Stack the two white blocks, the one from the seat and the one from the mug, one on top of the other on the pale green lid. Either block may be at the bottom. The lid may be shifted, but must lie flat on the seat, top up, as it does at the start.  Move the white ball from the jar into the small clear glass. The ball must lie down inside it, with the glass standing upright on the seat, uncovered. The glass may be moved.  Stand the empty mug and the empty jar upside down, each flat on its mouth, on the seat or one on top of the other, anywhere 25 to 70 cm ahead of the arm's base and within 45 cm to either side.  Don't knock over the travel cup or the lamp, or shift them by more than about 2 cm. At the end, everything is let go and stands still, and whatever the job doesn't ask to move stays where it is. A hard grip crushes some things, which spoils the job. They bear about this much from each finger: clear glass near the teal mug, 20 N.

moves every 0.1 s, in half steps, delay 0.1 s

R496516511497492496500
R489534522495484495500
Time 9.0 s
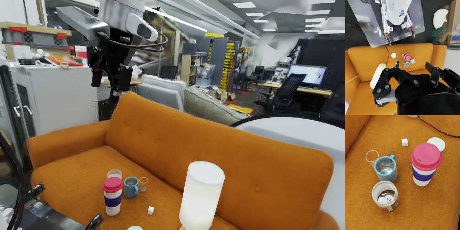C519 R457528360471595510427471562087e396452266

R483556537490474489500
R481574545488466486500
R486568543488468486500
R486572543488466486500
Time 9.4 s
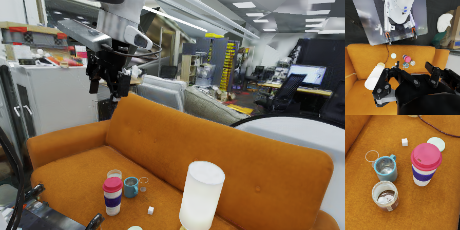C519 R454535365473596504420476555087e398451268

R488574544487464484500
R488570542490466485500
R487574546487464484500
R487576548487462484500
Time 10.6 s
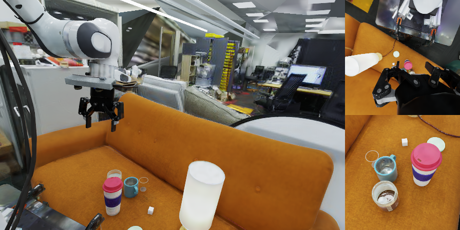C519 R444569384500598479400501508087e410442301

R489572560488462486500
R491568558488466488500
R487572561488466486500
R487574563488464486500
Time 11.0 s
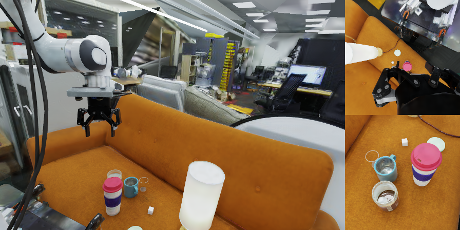C519 R441579390510596474401508490087e412442315

R487570561488468486500
R483574563488468486500
R483576565487468484500
R485572563490470485500
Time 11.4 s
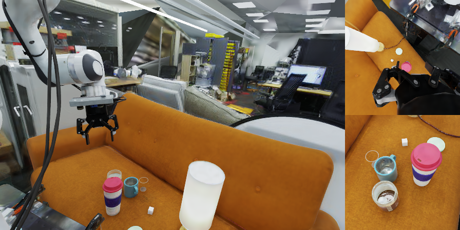C519 R438589397522593471405513471087e413446329

R482576565490468485500
R482578567490468485500
R483572563490470485500
R482576565490468485500
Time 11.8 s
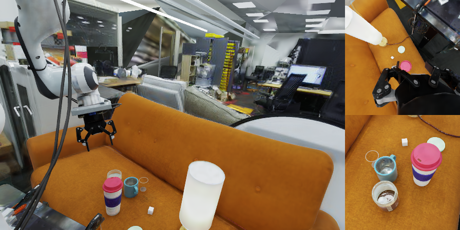C519 R435600404533589470412517455087e412452344

R482580567490468485500
R483574563492470485500
R481576563492470485500
R482578565489468483500
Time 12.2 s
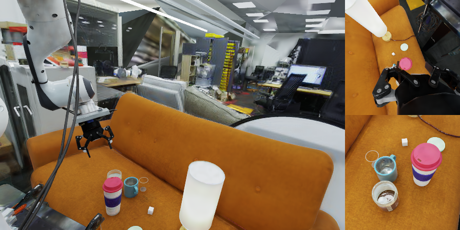C519 R432610411543586471423519440087e410460356

R483570563489470483500
R485574563489468481500
R485574565489468481500
R489568560491470481500
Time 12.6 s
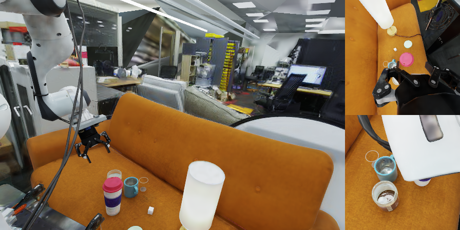C519 R427621418552582475435519426087e406470366

R489570562489468481500
R492572566489466479500
R493566564489468481500
R492570566489466481500
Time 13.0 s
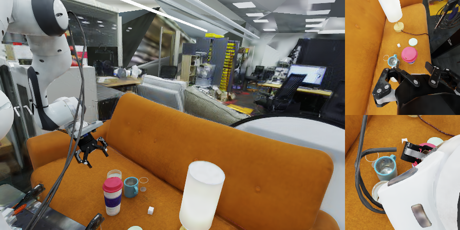C519 R424632425561577481449519416087e401482374

R490572568487464480500
R492566566489466481500
R488570567487464482500
R488572569487464480500
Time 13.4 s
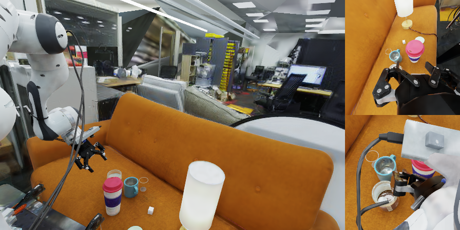C519 R421643432569572488465517408087e395494379

R490566566489466481500
R488570571489464481500
R487574573489462479500
R488568569489466481500
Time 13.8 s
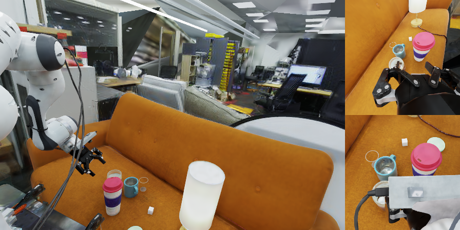C519 R418653439575566496483513402087e389507381

R488572571489464479500
R490570570489464479500
R494564566489466481500
R505558560491468483500
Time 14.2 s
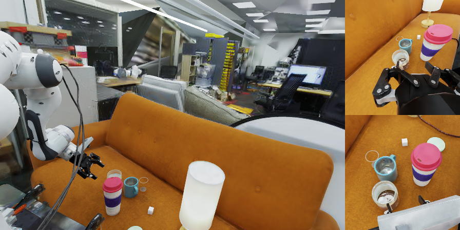C519 R416664445579561505501508400087e385521382

R512548553492470485500
R517538548494474485500
R516530542494478487500
R512520537497482490500
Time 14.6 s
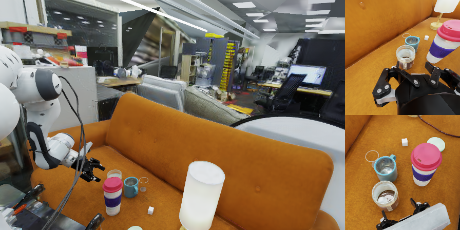C519 R417671450581557513513503401087e384531381

R511514531497484492500
R512510527499486492500
R514508524499488494500
R514510524499488494500
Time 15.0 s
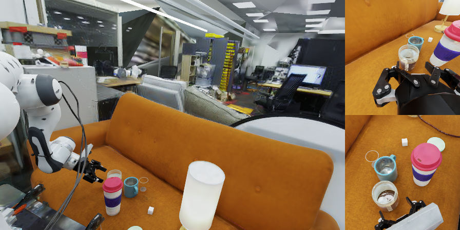C519 R419673452582554516519501402087e384535381

R513512522497486496500
R509510521497488496500
R505506519500492498500
R501502518500494500500
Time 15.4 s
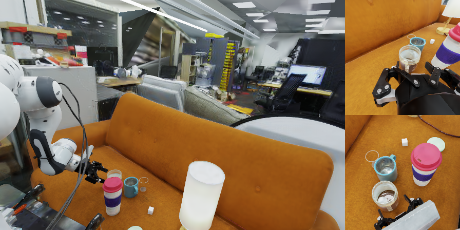C519 R421674452583553518522499402087e384536381

R499500518
R499500518
R498500516
R500500512
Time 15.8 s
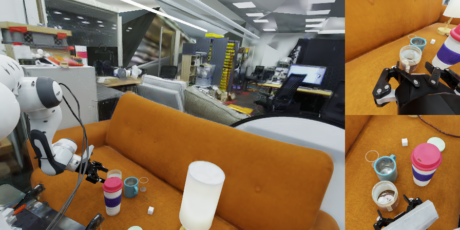C519 R421674453582553519523500403087e384537381

R499502508
R501502504
hold
hold
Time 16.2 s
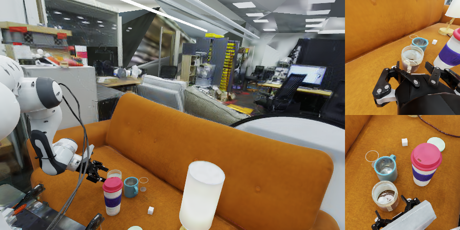C519 R421674454582553520524500403087e384537380

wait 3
R503494495498500500500
R507488493496500499500
R518492495
R527496494
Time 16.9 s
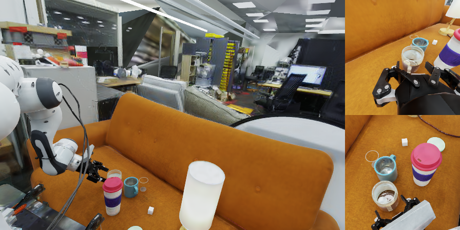C519 R422674455582553520525499403087e385538380

R536506497
R540516498
R532516495
R530520499
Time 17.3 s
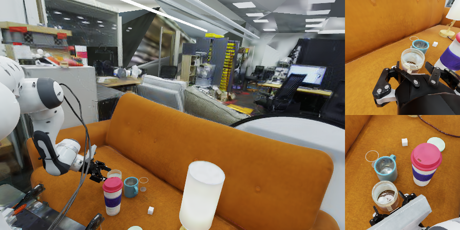C519 R427675455583552520525498403087e386538381

R525518502
R523518505
R519516503
R517516504
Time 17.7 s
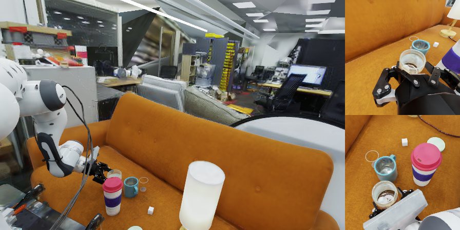C519 R430677455583552520525498403087e387540381

R517514504
R519514505
R515512504
R515512504
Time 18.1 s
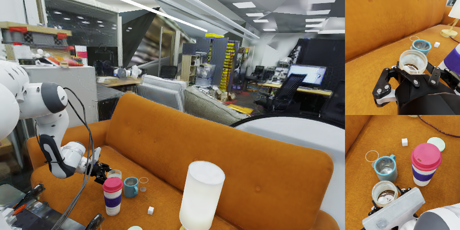C519 R432678456583552520525498403087e389542381

R512510502e525506504
R509508503e523504505
R506508499
R503506495499506504500
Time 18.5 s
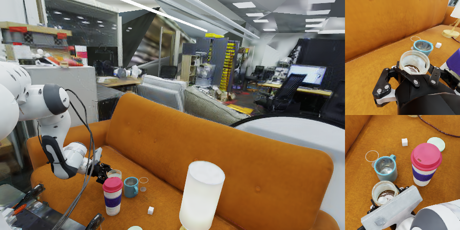C519 R433679457583552521526498404087e390543381

R501504496499506504500
R499504494
R501502496
R503498495498502500460
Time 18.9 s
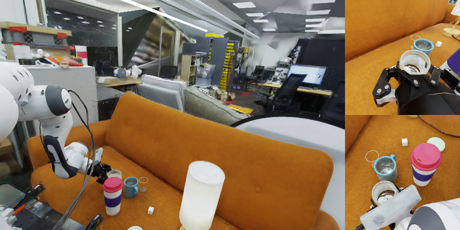C519 R433680456582554520525498403087e392543381

R501496496498502498460
R502496498500500498460
R500496498500500498460
R500496500500500498460
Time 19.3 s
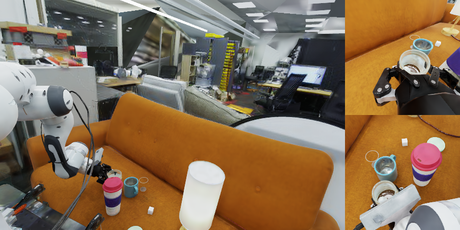C519 R433680456582554519524497403084e392543381

R500496500500500498460
hold
hold
hold
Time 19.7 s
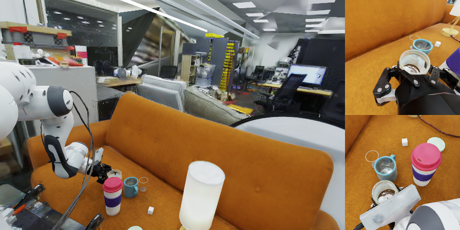C519 R433679456582554519524497403084e392543382

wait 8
R500486500501500504490
R498470500499500506490
R492440501496500517490
R486414502494502527490
R478392499490502540490
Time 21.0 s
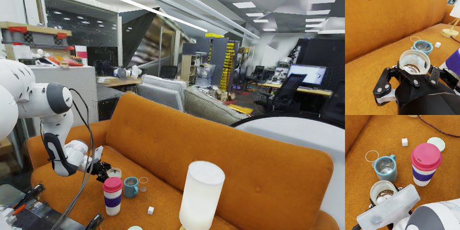C519 R432675458581556519525498403084e393536383

R474376492487504550490
R457390472484506557490
R443406456481508562490
R422442437477510560490
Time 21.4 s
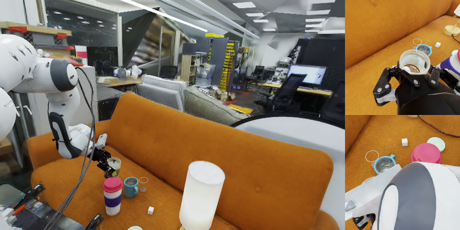C519 R428660461566573515523499403084e400517385

R406472429476510556490
R422492437482506543490
R418506441482506541490
R417514444482506543490
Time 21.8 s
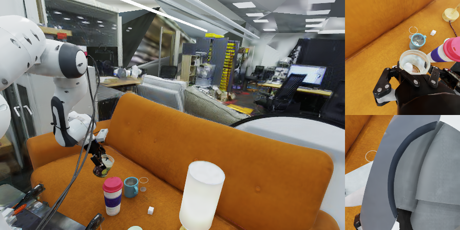C519 R417657454549587504520493402084e408507384

R428512454486506539490
R435518459484506543490
R441528458483506547490
R449544459482504553490
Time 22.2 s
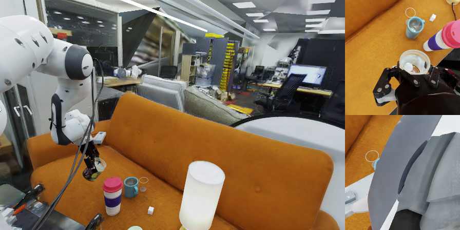C519 R407660448533594494519487403084e415507384

R458560462482504557490
R469572466483504559490
R472578472483504561490
R471580480485504561490
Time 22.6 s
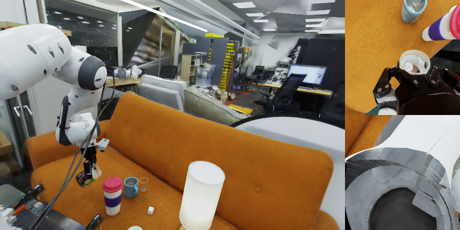C519 R404667440509598482522480404084e428514383

R470582486485504559490
R470578490484504557490
R471570494486502553490
R476552504492504540490
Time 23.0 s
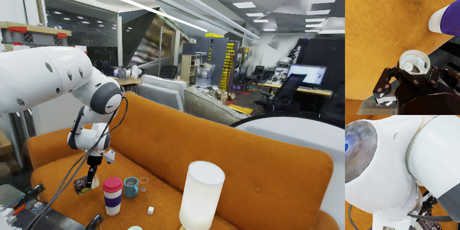C519 R401678435483595472527478406084e440527380

R479544509493504535490e510584484
R479538511493502533490e494574489
R482530513492502527490
R486526516495502523490
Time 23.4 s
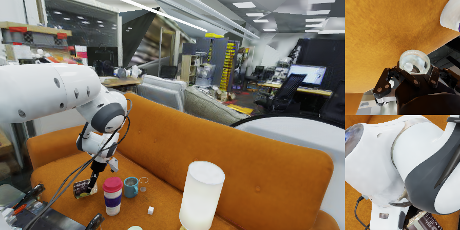C519 R400683434468589468530478407084e443538377

R488526516497502519490
R488526514497502519490
R490524512496502515490e474542500
R492524511498502512490e470534502
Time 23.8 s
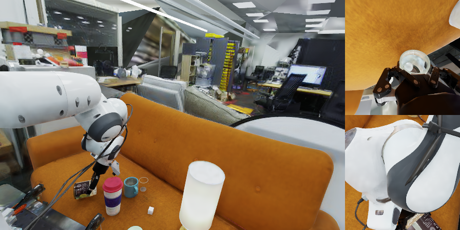C519 R399686435460585465532478408084e442544376

R496522511501502506490
R500520510
R501514508
R503510508
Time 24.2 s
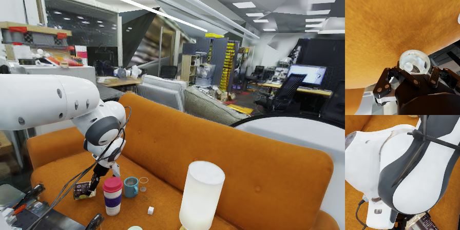C519 R398688435458584466532478408084e440546376

R505510507e482506505
R505510505
R505510505
R505510505
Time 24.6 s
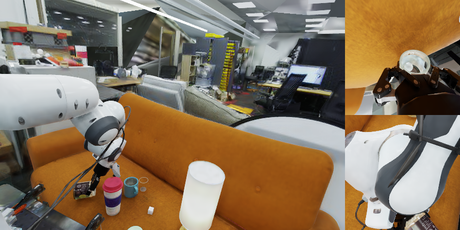C519 R398688435457583465532478408084e439547377

R505510505
R505510505
R505510505
R505510505
R502506502502500498490
R500502500500500500490
R500502500500500500514
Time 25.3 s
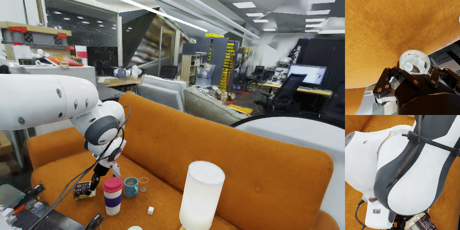C519 R397688435457583465532478408084e439547377

hold
hold
hold
hold
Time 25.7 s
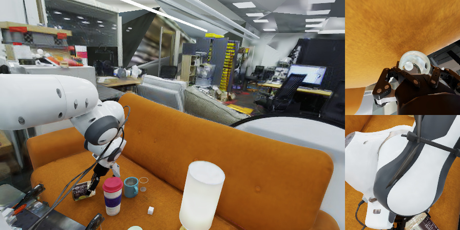C519 R397688435456583465532478408087e439547377

hold
hold
hold
hold
